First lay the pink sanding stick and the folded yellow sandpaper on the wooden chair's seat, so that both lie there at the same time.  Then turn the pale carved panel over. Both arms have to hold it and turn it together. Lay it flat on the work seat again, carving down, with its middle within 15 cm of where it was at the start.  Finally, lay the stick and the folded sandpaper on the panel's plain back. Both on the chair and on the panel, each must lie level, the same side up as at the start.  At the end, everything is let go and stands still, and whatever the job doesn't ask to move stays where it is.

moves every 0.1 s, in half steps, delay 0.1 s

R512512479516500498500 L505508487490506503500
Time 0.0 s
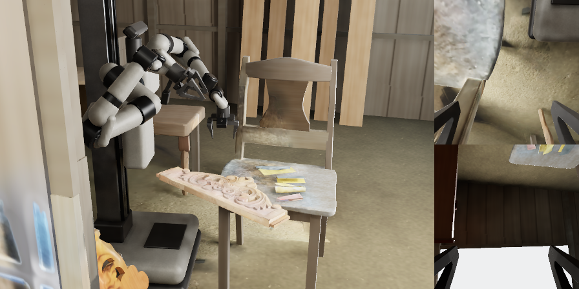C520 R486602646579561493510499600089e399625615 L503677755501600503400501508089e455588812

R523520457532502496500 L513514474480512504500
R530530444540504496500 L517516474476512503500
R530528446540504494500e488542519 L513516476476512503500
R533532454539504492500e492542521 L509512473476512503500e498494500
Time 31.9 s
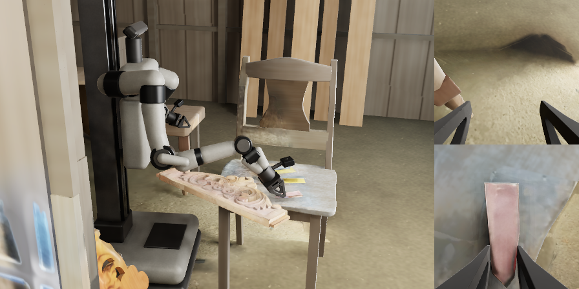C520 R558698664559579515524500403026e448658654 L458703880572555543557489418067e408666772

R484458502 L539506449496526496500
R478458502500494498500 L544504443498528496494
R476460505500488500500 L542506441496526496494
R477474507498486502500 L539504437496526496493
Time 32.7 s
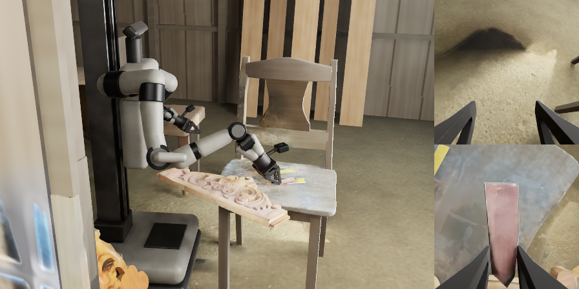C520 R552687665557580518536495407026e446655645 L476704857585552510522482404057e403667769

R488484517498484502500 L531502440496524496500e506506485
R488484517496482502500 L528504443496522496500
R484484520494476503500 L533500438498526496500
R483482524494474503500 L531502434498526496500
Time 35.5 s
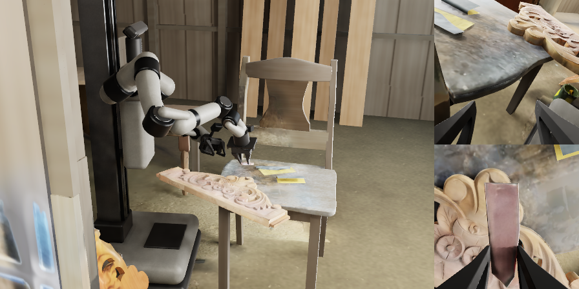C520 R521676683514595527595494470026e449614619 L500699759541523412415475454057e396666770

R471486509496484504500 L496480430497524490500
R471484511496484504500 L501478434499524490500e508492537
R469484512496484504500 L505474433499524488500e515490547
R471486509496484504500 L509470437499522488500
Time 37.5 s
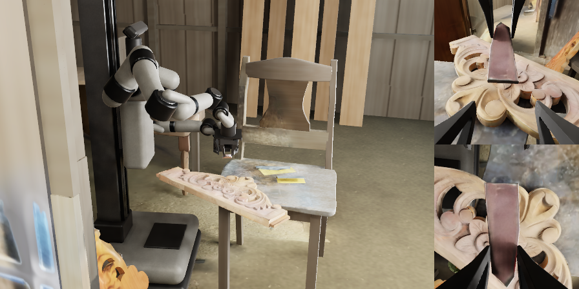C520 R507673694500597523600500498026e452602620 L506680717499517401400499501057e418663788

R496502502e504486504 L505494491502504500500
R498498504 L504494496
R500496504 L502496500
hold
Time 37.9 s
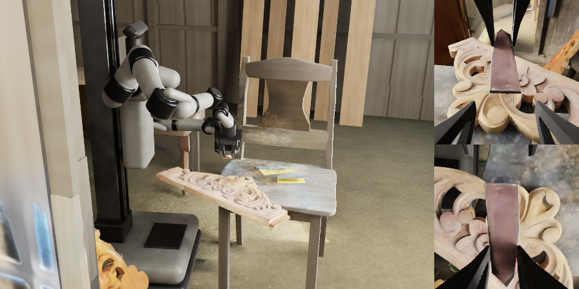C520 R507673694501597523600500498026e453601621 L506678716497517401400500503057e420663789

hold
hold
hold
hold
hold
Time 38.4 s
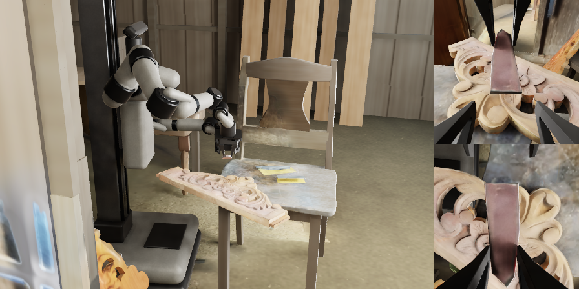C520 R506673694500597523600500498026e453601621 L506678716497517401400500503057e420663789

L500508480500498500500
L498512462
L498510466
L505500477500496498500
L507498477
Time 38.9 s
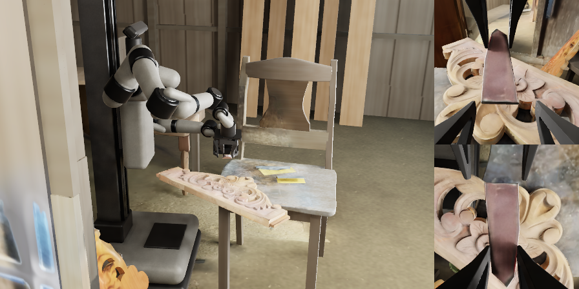C520 R506673694500597523600500498026e453601621 L506680710498517402400500502057e420663788

L503498473
L503496477
L504494483
L503494488
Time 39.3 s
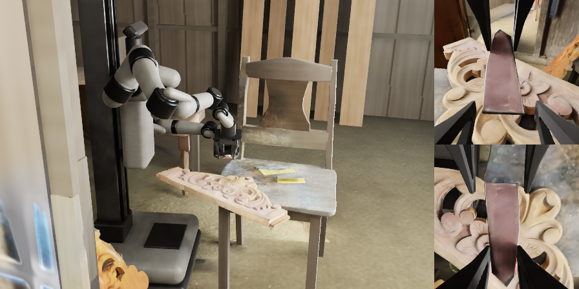C520 R506673694500597523600500498026e453601621 L505681706498517401400499502057e421664787

L505494487
L505492487e507496507
L502492486e507494509
L501492488
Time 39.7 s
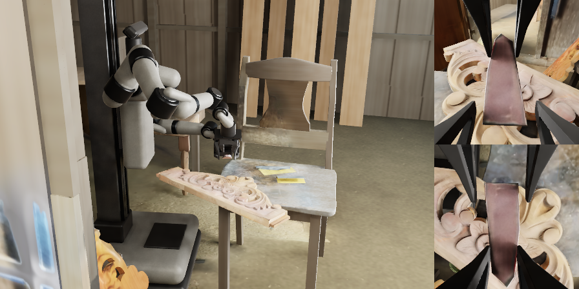C520 R506673694500597523600500498026e453601621 L506680704499517401400500501057e421664787

L501494492
L502496496500498500494
L502498498500498500494
L502498498500498500488
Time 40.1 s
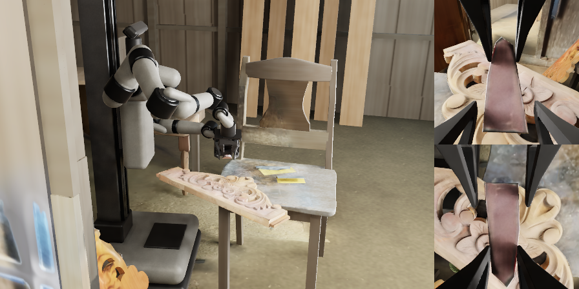C520 R506673694500597523600500498026e453601621 L506679703499517401400499501051e422664787

L502498498500500498488
L502498498500500498488
L500498498500500500488
L500498498500500500488
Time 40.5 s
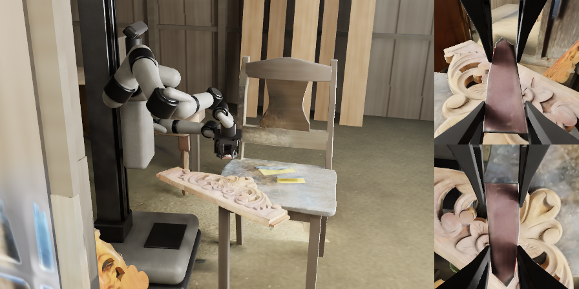C520 R506673694500597523600500498026e453601621 L506679703499517401400499501036e422664787

L500498498500500500488
L500498498500500500494
L500498498500500500494
L500498498500500500494
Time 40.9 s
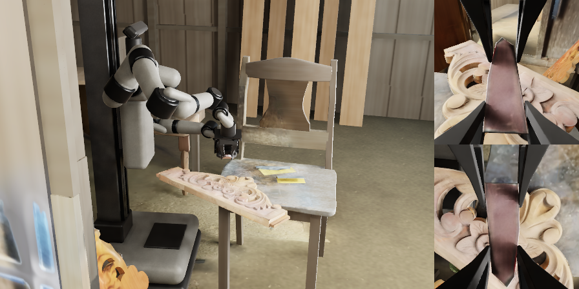C520 R506673694500597523600500498026e453601621 L506679703499517401400499501036e422664787

L500498500500500500504
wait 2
R500500500500500500524
R500500500500500500524
R500500500500500500517
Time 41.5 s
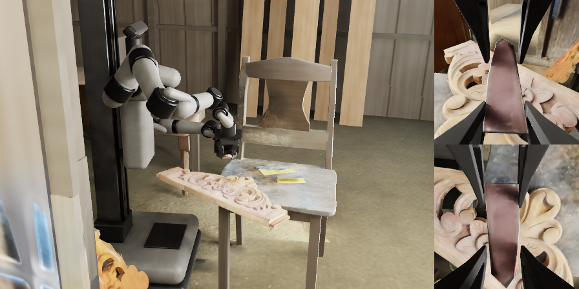C520 R506673694500597523600500498047e453601621 L506679703499517401400500501036e422664787

hold
hold
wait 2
L497512528498496502500
L496522557494492503500
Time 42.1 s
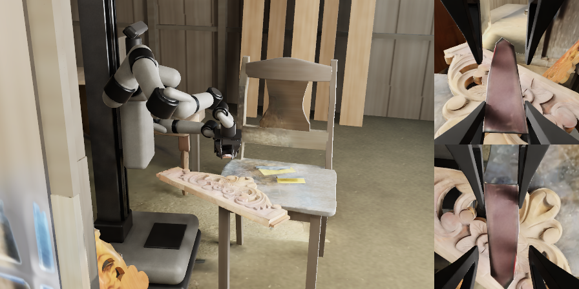C520 R506673694500597523600500498049e453601621 L506678704500516401400499500036e420663787

L492530569494490505500
R501488494502500502500 L483534564495488511500
R500476486504502504500 L481530565495486511500
R503470477 L479532565495486511500
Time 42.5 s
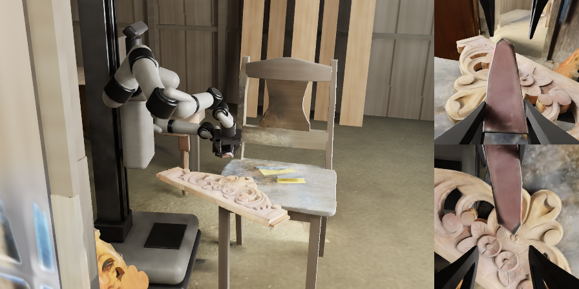C520 R506672693499597524600502497049e452600620 L506683718509513401401495490036e413663789

R506476479507506505500 L479532565495486511500
R502486484511508509500 L480530569497486510500
R504492481509512511500e489488491 L481530567499486510500e463486510
R498504480510512515500e491492493 L481530567499486510500e465486510
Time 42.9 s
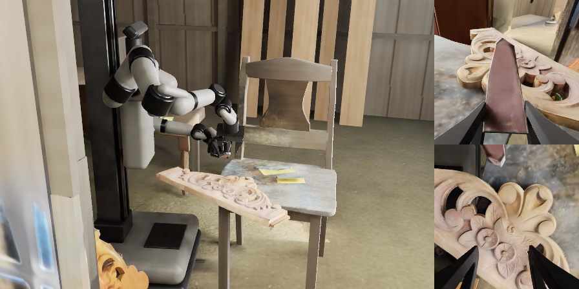C520 R507668690496595530600507493049e449598618 L503689732519512402403487480036e405661789

R512502479511512511500 L484528568501484508500
R512500479511512509500 L486526568501484508500
R506508479511514511500 L487524566501484508500
R502510482511514511500 L488524568503484508500
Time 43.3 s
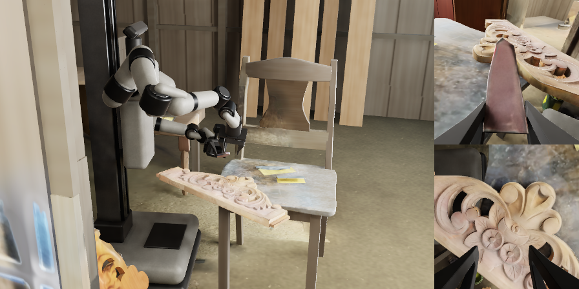C520 R509668687493592538598514486049e448598617 L501694745529514405407482469036e400659790

R506508481509512509500 L489522564503486506500
R506508481511512509500 L491522565503484506500
R506506479513512511500 L496520569503482506500
R503508477511512511500 L496518569505484506500e486506479
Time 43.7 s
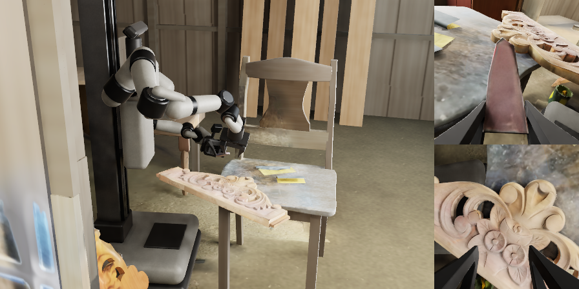C520 R511669684491588546596520479049e446599615 L500698759539518410412479458036e396658789

R504508479511512511505 L498516569505484508500e489510475
R504506481513512509505 L498518571505480508500
R502508480511512509500 L498518569505480506500
R502510478511514509500 L496518571503480506500
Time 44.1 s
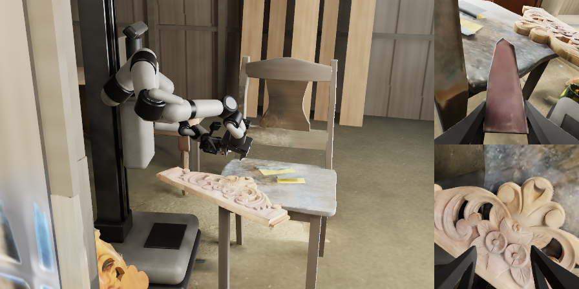C520 R512670681491584554592528473053e444601614 L500701772548523415418478447036e395659786

R504508479513514509500 L498516575503480508500
R505508477511512509500 L500512572503480508500e503514475
R505508477511512509500 L500510570505478506500e506518467
R504506479513514509500 L500510572502476504500
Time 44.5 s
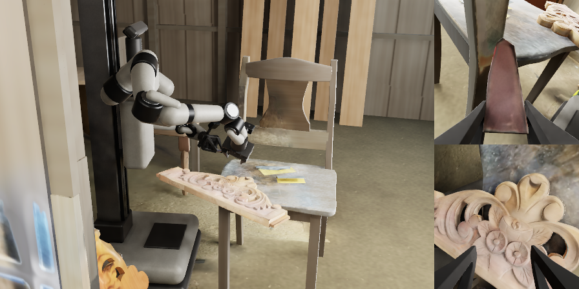C520 R513671677491579561588535468053e442602613 L500703787559527424428476435036e395660784

R502506480513512509500 L500508570502478504500
R501508476513512507500 L500508572503478506500
R502506478513514507500 L500504574504476504500e516514478
R501508476513514509500 L501504576504474504500e519518474
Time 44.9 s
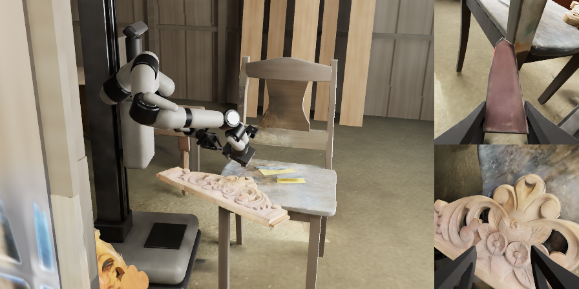C520 R514672674494572569583542464053e440603612 L501705802569531435439477424036e396661781

R501508476513514507500 L498506573502474504500
R501506476513512507500 L496506573502474504500
R501506476511512507500 L496504575504474504500
R501506476513514507500 L494502573502476504500
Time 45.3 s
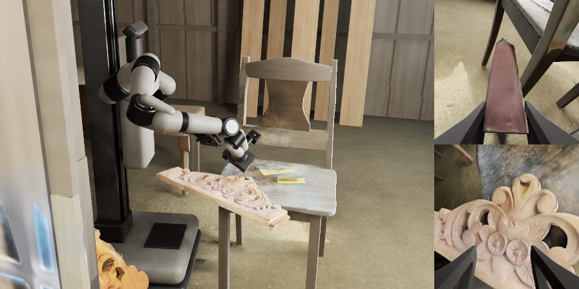C520 R515673669497566575578548460053e438604611 L500705816579534449454477414036e399663779

R501506476515514506500 L492502575502474504500e524512485
R499508474513514507500 L490502572504474504500e526512483
R497506474513512507500 L491502565502474502500
R499504476513512505500 L488502572502474504500
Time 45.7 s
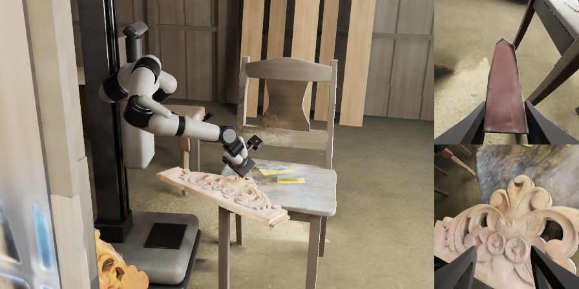C520 R515674666502559581573555458053e436604610 L499706829585537463469479407036e403665778

R501504474511512505500 L484502576503472506500
R499506470515514506500 L484502570503474506500
R498504468519518506500 L482502570504474504500
R496508460517520508500 L478502575504472504500e522504498
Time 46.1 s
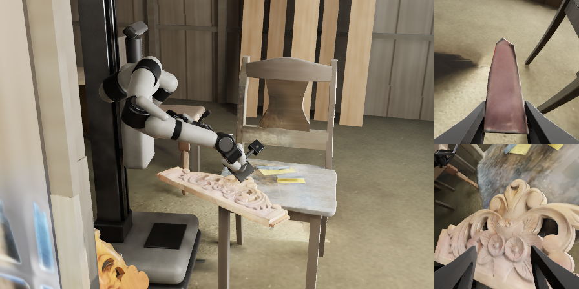C520 R516675660510550586566561457053e434605610 L497706844590540481488480403036e406665778

R496510460517520508500e479512494 L478502571503472506500e522504498
R498506462517518504500e481512494 L478500569502470504500
R492508467517516504500 L472500572502470504500
R489510473513514507500 L471504564502474504500
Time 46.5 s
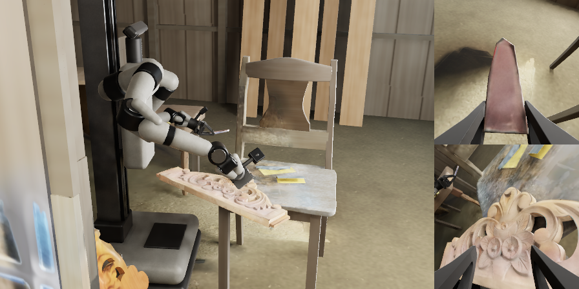C520 R516676653520541589558568456053e431607609 L492705859590543500508483402036e409665778

R490508469515516506500 L471504560503474506500
R494504462517518504500 L471502564503472506500
R489508453517520506500 L465498568503470506500
R491506455517520504500 L463502567501470506500
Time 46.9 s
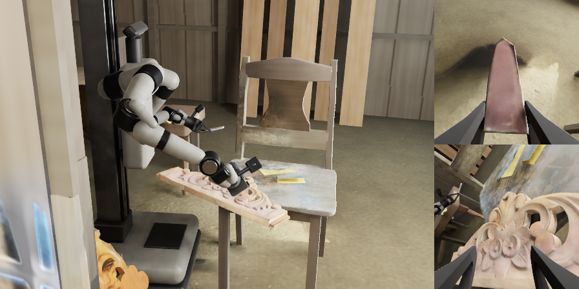C520 R515677647530532590550575457053e429607608 L487706871587546518527485405036e412665779

R491504455516522502500 L463498567503470506500
R489506455519522504500 L461496567503470506500
R484506451517520504500 L459498563503470506500
R484506451517520504500 L457498563503468506500
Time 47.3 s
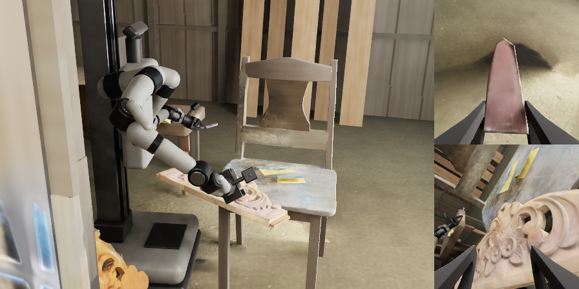C520 R514677638543522587542581459053e426606607 L479706884580549536547488413036e416664781

R482504452516520502500 L455498561503468506500
R480508452516522502500 L455496561501468506500
R478508452517522504500 L450494560501466506500
R478506450515522504500 L450492558503466508500
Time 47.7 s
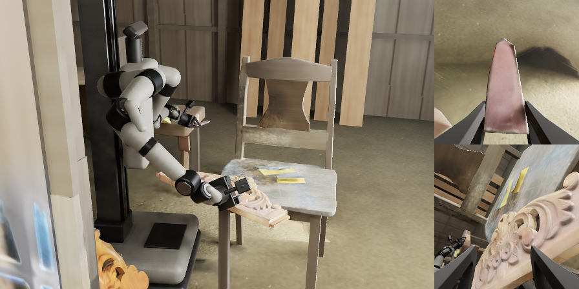C520 R512678628557513581535586462053e424606607 L470706896567551554567491426036e420663784

R478504448514522502500 L450492554501466508500
R476504448514522500500 L448494552501464506500
R476504450512520501500 L445490550501464506500
R477504454512518503500 L445492544501464506500
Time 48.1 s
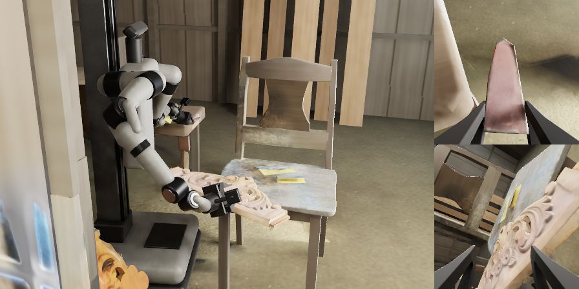C520 R508678618569506572528590466053e422605607 L459705906549554569583495445036e425661787

R485500472506512501500 L465492528500478504500
R485502476506510499500 L470494523498482504500
R485500474506512499500 L464496524498478504500
R483500474508510501500 L461492525500476504500
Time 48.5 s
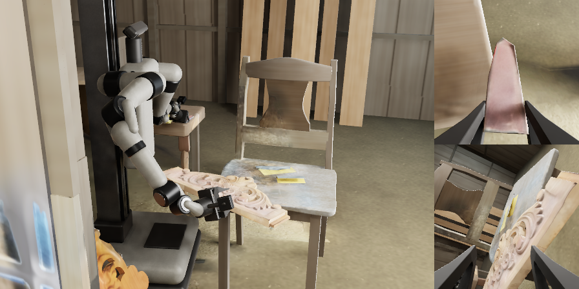C520 R506678612575503566525591468053e421604607 L452704912535555576591498460036e429659790

R486502479504506502500 L476492517500484502500
R490500483504506500500 L484498516498488502500
R490500485504508500500 L484502518498490504500
R486502485504506500500 L486502518500490504500
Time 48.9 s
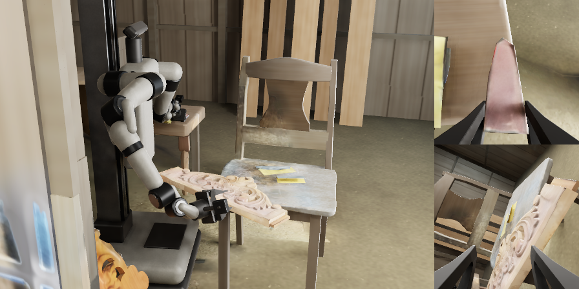C520 R505678609579501562523592469053e421604607 L448705915526557578595499469036e432657793

R488500487504504500500 L490500515500492502500
R492498487504504500500 L493498513
R490500487 L494496515500496502500
R491502489502504500500 L493498513502494502500
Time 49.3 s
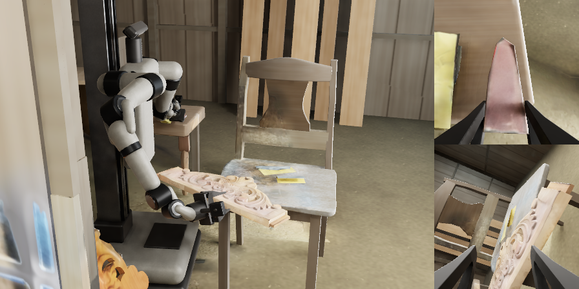C520 R504678606580500560523592469053e420604607 L446705917522558578596500473036e433654795

R491500489 L497498512502494502500
R491500493502504500500 L499500508
R494500497 L501498506
R496500500 L502496504
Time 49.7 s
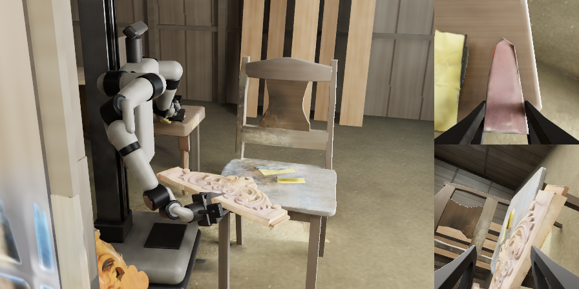C520 R503678604582500557521593469053e420603607 L445705919519558579597501476036e434653797

L502498502
hold
hold
hold
hold
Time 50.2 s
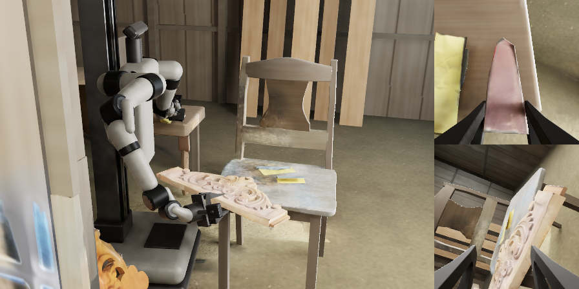C520 R502678604582500557522593469053e420603607 L445705919519558580597501476036e434653797

hold
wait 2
L503504508
L504508514
L506508515
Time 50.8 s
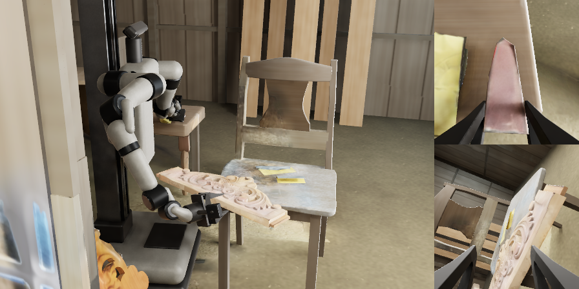C520 R502678604582500557522593469053e420603607 L445707920519558579597501476036e435651799

L506502517
L506500513
L503500510
L503504508
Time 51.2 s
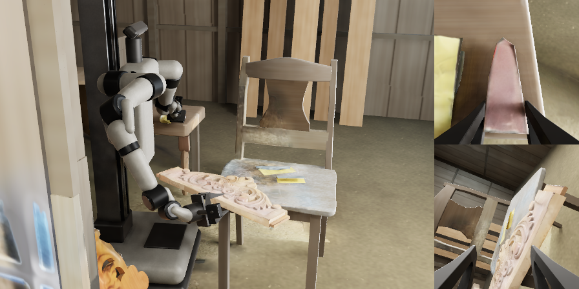C520 R502678604582500557522593469053e420603607 L446708922519557580597501476036e437647803

L503508506
L503504506
L502500504
L504500504
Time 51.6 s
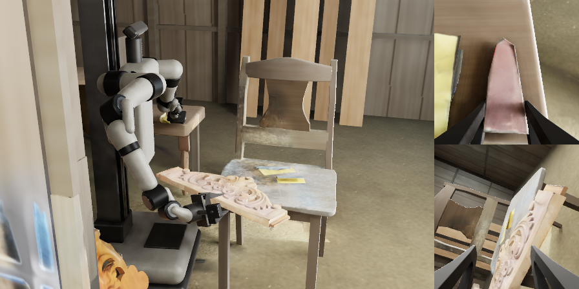C520 R502678604582500557522593469053e420603607 L446709923519557580597501476036e439644806

L502504500500500500518
L500500500500500500518
L500500500500500500513
hold
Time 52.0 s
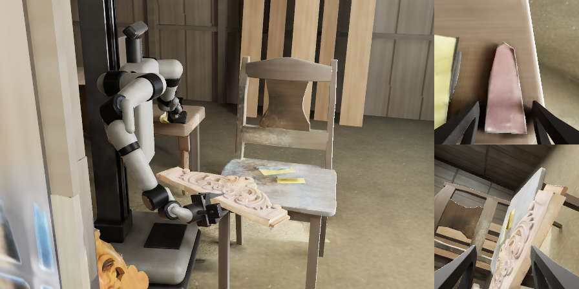C520 R502678604582500557522593469053e420603607 L447710923519557580597501476052e439643806

hold
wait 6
L499494492
L496488486
L497490476
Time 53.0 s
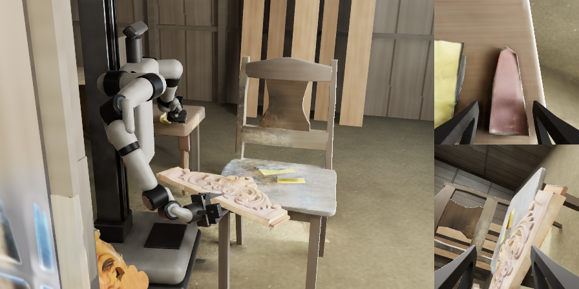C520 R502678604582500557522593469053e420603607 L446706924518555581597502477053e438646803

L496498464
L485496459
L485494457
L490490447502504502500
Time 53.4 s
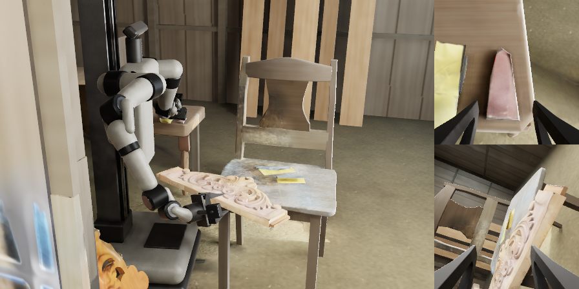C520 R502678604582500557522593469053e420603607 L447702917519556581597501476053e436655793

L493486436508508503500
L504500445513516507500
L512516460515524512500
L523516475518530516500
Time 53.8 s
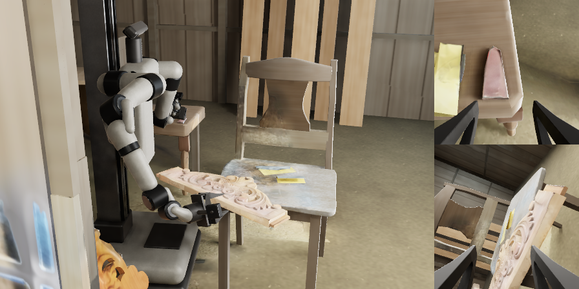C520 R502678604582500557522593469053e420603607 L448699909526548584594508466053e431662783

L534512480518532516500
L536510480518532516500
L538512478516532514500
L537516474516534514500
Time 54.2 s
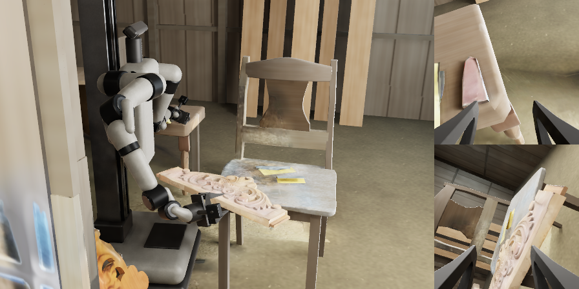C520 R502678604582500557522593469053e420603607 L456700905540540582583522448053e425665779

L535514474516534514500
L533516470516534514500
L535514468515534512500
L536512466515534512500
